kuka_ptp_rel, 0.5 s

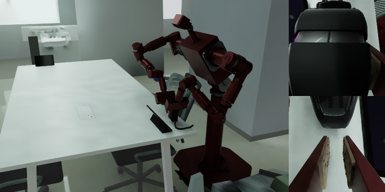R joints 14 89 -14 -92 63 43 10, 256 28 60, 1 57 -82, 100 -2 0, 13. L joints 28 87 -42 -114 -44 102 25, 259 111 78, -4 -49 -87, -100 7 0, 43. Camera 1042 1675 839, -32 -88 -34, -94 34 0

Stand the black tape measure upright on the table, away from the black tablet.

R: PTP_REL {A1 0.78, A2 -0.68, A3 0.18, A4 -1.18, A5 0.35, A6 0.31, A7 0.33}
R: GRIP(10.9)
L: PTP_REL {A1 0.76, A2 1.24, A3 -1.23, A4 -0.05, A5 1.00, A6 1.45, A7 0.91}
L: GRIP(0.0)
